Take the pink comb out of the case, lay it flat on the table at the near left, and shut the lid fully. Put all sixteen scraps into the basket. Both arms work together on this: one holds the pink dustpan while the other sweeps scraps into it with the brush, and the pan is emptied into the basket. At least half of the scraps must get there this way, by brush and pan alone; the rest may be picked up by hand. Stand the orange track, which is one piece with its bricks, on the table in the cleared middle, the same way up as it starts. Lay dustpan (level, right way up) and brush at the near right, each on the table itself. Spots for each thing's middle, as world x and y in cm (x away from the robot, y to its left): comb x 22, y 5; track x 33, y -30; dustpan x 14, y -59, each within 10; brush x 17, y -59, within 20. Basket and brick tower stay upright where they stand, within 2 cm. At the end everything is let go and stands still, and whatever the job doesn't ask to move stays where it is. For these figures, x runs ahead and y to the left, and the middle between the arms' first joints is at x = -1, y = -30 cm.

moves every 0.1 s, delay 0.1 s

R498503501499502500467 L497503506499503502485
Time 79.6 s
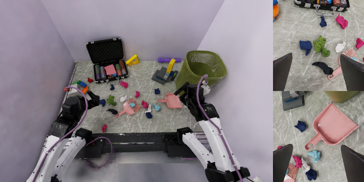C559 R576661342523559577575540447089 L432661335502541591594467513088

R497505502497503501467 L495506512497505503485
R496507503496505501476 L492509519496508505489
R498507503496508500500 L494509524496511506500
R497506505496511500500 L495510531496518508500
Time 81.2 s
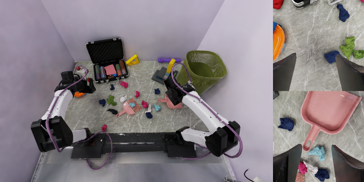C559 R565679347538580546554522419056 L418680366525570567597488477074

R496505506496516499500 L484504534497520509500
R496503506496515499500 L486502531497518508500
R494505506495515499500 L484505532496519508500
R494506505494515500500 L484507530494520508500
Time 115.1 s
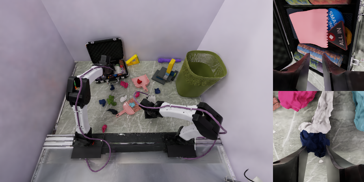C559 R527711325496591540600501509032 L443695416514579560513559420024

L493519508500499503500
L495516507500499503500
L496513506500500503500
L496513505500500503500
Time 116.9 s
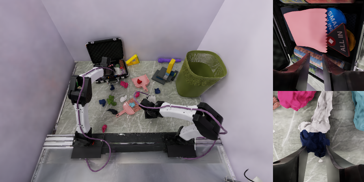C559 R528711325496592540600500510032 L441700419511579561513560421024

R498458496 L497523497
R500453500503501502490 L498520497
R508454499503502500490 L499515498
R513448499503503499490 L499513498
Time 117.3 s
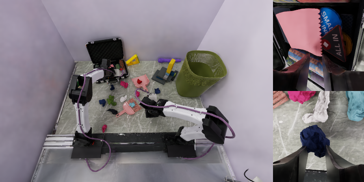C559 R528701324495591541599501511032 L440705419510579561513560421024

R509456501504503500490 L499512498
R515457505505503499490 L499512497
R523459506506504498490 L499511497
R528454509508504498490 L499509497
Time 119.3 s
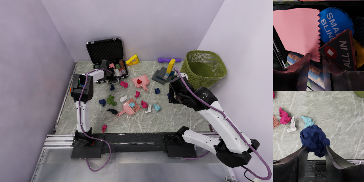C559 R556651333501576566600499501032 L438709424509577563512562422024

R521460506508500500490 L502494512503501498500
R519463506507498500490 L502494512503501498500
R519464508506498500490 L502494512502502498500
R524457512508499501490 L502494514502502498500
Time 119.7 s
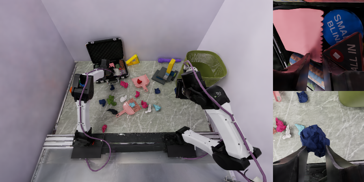C559 R564641336505571571600497497032 L437709426509576564513563423024

R516464511507498501490 L502494512502502498500
R514468514506496501490 L502496509
R514469518505495501490 L503497507
R520464524507497502490 L503496509
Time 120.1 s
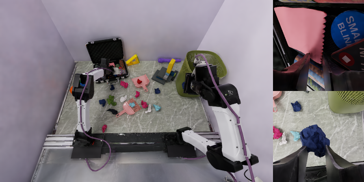C559 R572632340508567574600497493032 L437708429510575565513564424024

R514468520507496502490 L503496507
R512471522507495502490 L503497505
R512470527507494501490 L502498503
R518467534508496501490 L503498503
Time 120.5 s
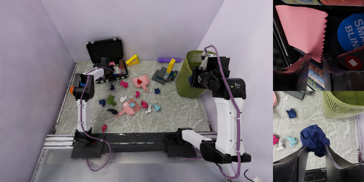C559 R580627346509566574599497490032 L437708431510574566513565425024

R515472529507496501490 L503498502
R513475530507496502490 L503497502
R514475532508496502490 L503497502
R519472538508497501490 L503496503
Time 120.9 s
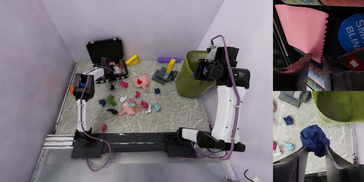C559 R587623354510566574599497489032 L437708431510575566512565425024

R515476532507497501490 L503496502
R515478534507497501490 L502493502
R516478534507497501490 L501491501
R520476539507498501490 L500487502
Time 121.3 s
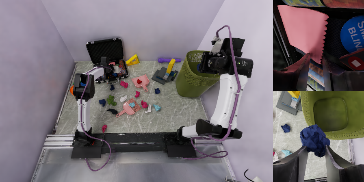C559 R594620364510566575599498488032 L437707432511575565512564424024

R516480531506498501490 L500488502
R515490529504498501490 L500486502
R516497527503498502490 L500484502
R521497532505498501490 L500481503
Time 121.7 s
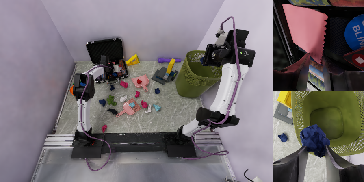C559 R600619374511565575599498487032 L437705432511575565512564424024

R516495527505498501490 L500482503
R512506523506498501490 L500482502
R509509520508497500490 L499483501
R509513518509497500490 L500482501
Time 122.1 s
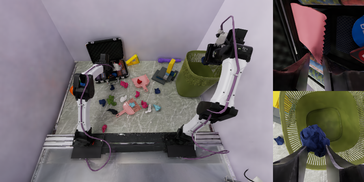C559 R606628381511569572599500486032 L437702433511575565512564424024

R509506516511498499490 L500481502
R507494516514498498490 L500482502
R505486514515497497490 L500484501
R504482512515497497490 L500486501
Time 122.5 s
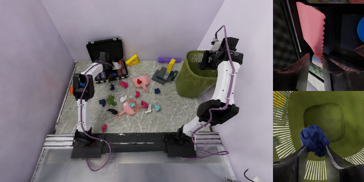C559 R608638383510571569599500485032 L437699434511575565512564424024

R503483511513497497490 L500487501
R502483509512498498490 L500488500
R502483509511498498490 L500490500
R501483508511498499490 L500490500
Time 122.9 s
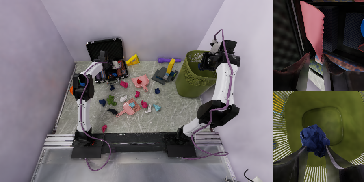C559 R610641384511569571599500486032 L436697434511575565512564424024

R501483507511498499490 L501489501
R501484506511498499490 L501488501
R501481506510498499490 L501490501
R500477506510498499490 L501493500
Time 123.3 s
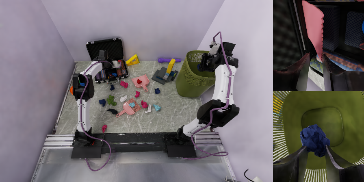C559 R610644385511569572599500486032 L436695434511575565512564424024

R500475506510498499490 L501494500
R500475506510498499528 L501493500500500499476
R500475506510498499528 L501493500500500499476
R500475505510498499526 L501494501501500499485
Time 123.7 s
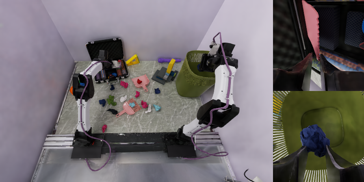C559 R610644385511568572599500486044 L436695435511575565512564424009

R499477504509498499500 L501499499
R499480503507498499500 L501502497
R499486503505499499500 L501502497
R500493502 L501502497
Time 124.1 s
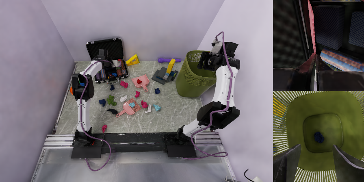C559 R610639386510563577599500487059 L436693435512574566512565425003

R501498501 L501502497
L501502497
L500502497
L500502497
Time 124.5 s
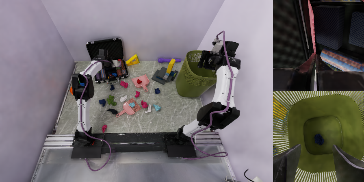C559 R610638387510562578599500488059 L436693435512574566512565425003

L500502497
L500502497
L500502497
L500502497
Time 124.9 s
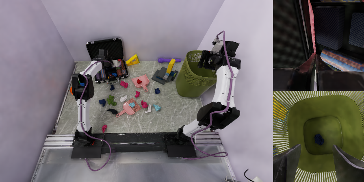C559 R610638387510561578599500488059 L437693435512574566513565425003

L500502497
L500502497
L500502498
L499502498
L499502498
L499502498
L499502498
L500502498
L499502498
L499502499
L499502499
L500502499
L500502499
L499502499
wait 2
R498496499499500500509 L500494498
R495490498500500500508 L501487497
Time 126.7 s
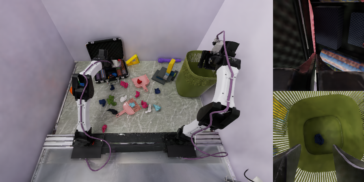C559 R610638386510562578599500488060 L437693435512574566513565425002

R491480495500499500506 L501473493
R487476493 L502459490
R478480488497497500500 L504452483
R471488485495494500500 L506447477503500500499
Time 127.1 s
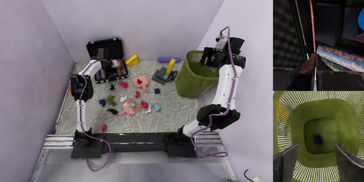C559 R609629384511559580599499487067 L436691431512578562513561421002

R465499482492492501500 L508445475506500500499
R463505477491490501500 L507450471507499500499
R462503473493488499500 L507456471508497500499
R459503471494487498500 L506460471509496500499
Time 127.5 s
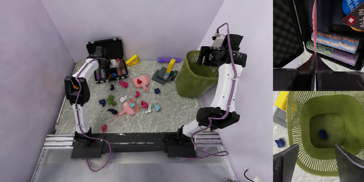C559 R601627380506563577600499493067 L436681418512581558513556418002

R469504478495489498500 L504465486510496500499
R468512479493488498500 L501471486509493501499
R469519480492488498500 L498476484508489501499
R463523478490486498500 L495483474506486502499
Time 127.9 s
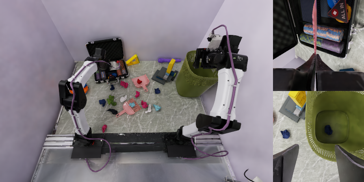C559 R592623373500563577600496503067 L438677407509582556515555418002

R458522474490484497500 L493483473505483502499
R459519472491483496500 L492483475506481502499
R463521473492485496500 L492485481506482502499
R464526474491484496500 L490491478505480502499
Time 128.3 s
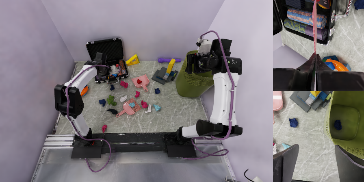C559 R580626366490568573598494519067 L435678394499585552525551417001

R465530475490484496500 L488494476505479503499
R469528479491485496500 L489493480506481503499
R470532480490485496500 L488492479507480504499
R472535480491484496500 L488491478508479504499
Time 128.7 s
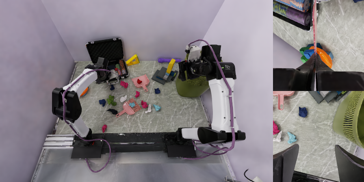C559 R568632358481572566593493535067 L432681381486588545538547420002

R475535481491485496500 L488491480508481504499
R476537483492484496500 L487491478508480505499
R476538485493484496500 L486491477509480507499
R477538487493484496500 L487492479509481507499
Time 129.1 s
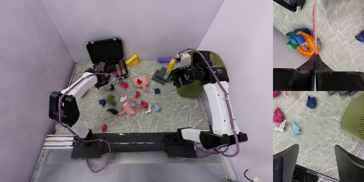C559 R563640353476578558588492547067 L428682371476588540548547426002

R477540490494483497500 L485492476510481508499
R478542494496483497500 L483491475511481509499
R479542495496483498500 L484491477512482509499
R478543495496482499500 L483492477513482510499
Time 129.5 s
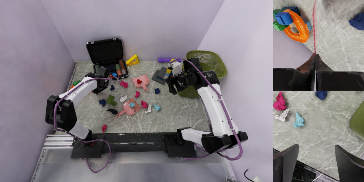C559 R558651348473583548580492559067 L424684358463586534556550434002

R478543496497481500500 L483494477514482511499
R479543496497482500500 L483495478514483511499
R479545495496481500500 L481495478516484512499
R478546495496481500500 L480495479517485513499
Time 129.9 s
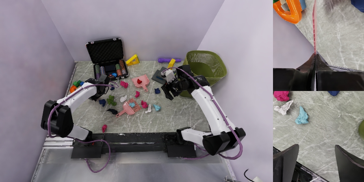C559 R554664346470587540571493570067 L419685346450581530560557444002

R479545495496481500500 L481496481518486513499
R478549493495481500500 L481497481519486514499
R478550494495481500500 L480498481520486515499
R480548494494482500500 L482498484519488514499
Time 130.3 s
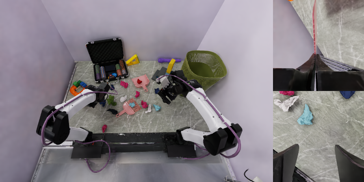C559 R551675344466588532560494580067 L413687335438573528560567456002

R481546493494484500500 L483503487519490514499
R483540494495485500500 L486507491519491513499
R484536493495487501500 L488510494518492512499
R486529493495489501500 L492505502518495509499
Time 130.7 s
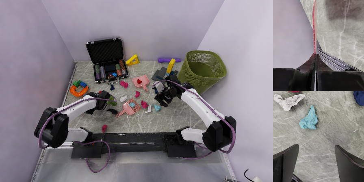C559 R548685343465590525550495587067 L407691325427564526555576466002

R488524493495491502500 L497506511516497506499
R489521492495492502500 L500507516514499504499
R490521490495493501500 L502509519512500504499
R491521489494493501500 L502509518511501504499
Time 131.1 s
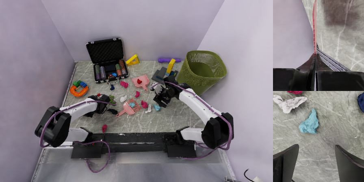C559 R546689343464590523545495589067 L405695322424559525554580473002

R492521488494494501500 L503507518511501503499
R493520489494494501500 L503506518511502503499
R493520488494495501500 L503505518510502503499
R492520488494494501500 L503507517509502503499
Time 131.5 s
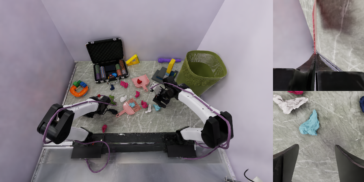C559 R546690343464591522543495590067 L405698323422557526552582475001

R492519488494495501500 L504507516508502502499
R493518488494495501500 L504506515508501501500
R493517488494496501500 L505505515508501499500
R494516488494496501500 L506504514507501499500
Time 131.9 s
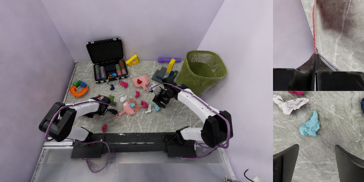C559 R545691343464591521542495591067 L404698323421555527549583475001

R494516488494496501500 L506504514507501498500
R495516488494496501500 L506504513507501498500
R495514489494496501500 L506504513507501499500
R496507494497498501500 L505503512506501499500
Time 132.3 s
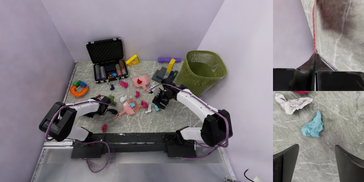C559 R545694341464591518540498591067 L404699324421555528550584477001

R497502498 L505502510505501499500
L504501508504501498500
L503501505503500498500
L502500503
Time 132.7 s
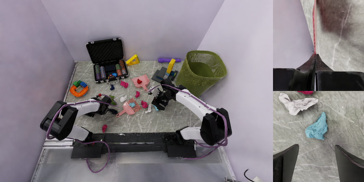C559 R544696340463591515539501592067 L405699326421554531550584480001

hold
hold
hold
hold
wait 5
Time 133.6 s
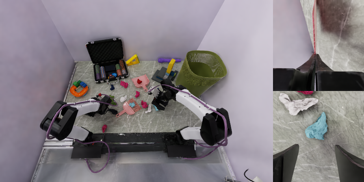C559 R544696340462591515539501592067 L405699326422554531550584481001

hold
hold
hold
hold
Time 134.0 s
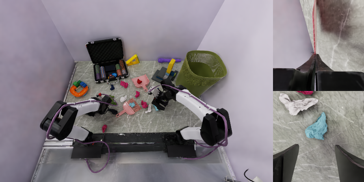C559 R544695340462591516539500592067 L406699327422554531551584481001

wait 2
R500507500499500500507 L502505499499501500530
R498513499500499500507 L503511498499501500530
R496525500500499500505 L504516498500500501525
R494534501 L503518497
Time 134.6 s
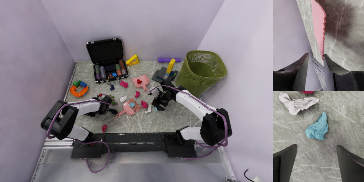C559 R544697339462591515539501592073 L407701326423556531552583479030

R493535504 L503519495502499503500
R494534506 L504518494502499503500
R495526508 L508513491502499503500
R496519509 L512507488502499503500
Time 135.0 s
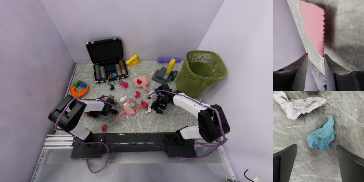C559 R543707338463592513537502593073 L410707326424557531552582479030

R496512508 L516499487503499502500
R497507506 L519493487503498502500
R498505504 L512479489502497503500
R499505502 L504469489501497504500
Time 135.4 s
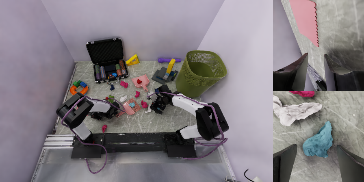C559 R542710339461591516537500593073 L418709324425557533553582479030

R500506501 L496464490500497505500
R500506501498501499460 L493463491500498505500
R500505500498500499460 L492467493499499505500
R500502500499500499460 L492472494498500506500
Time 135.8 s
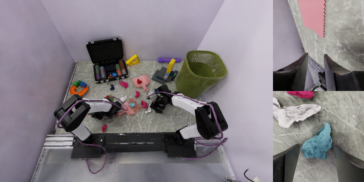C559 R542711340462591515538500593053 L420702323425558532555582482030

R500500500500500500460 L492476495498500506500
R500500501500500500460 L493479496499500505500
R500500501500500500460 L494480497500501505500
L494481498500501504500
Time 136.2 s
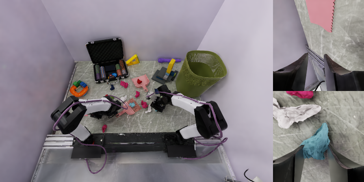C559 R542711340462591515538500593041 L420697322424557530554582481030

L494481498501501504500
L494482499501501504500
L495485499501501504500
L494488499500501504500
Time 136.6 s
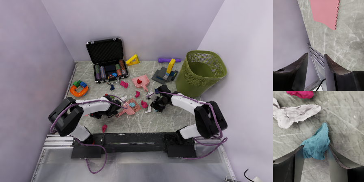C559 R542711340462591515538501593041 L420693321424557531554582481030

L494491499500501504500
L495492500501501504500
L495492500501501504500
L495492500501501504500
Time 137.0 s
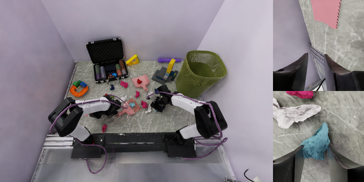C559 R542711340462591515538501593041 L420693321424557530554582480030

L495492501501501504500
L496494502501501503500
L497495503502501503500
L498497503
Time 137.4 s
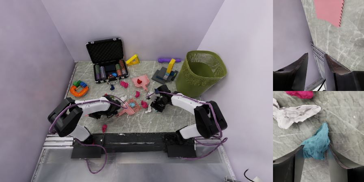C559 R542711340462591515538501593041 L419692321423556530552583480030

L499498502
hold
hold
hold
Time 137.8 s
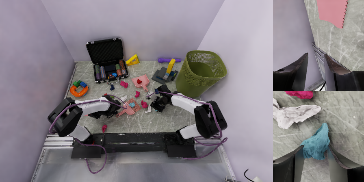C559 R542711340462591515538501593041 L418691321422554531550584481030

hold
hold
R501493499 L501498508500502500540
R502486499 L501496516500504500540
R504472498 L501494523500507500540
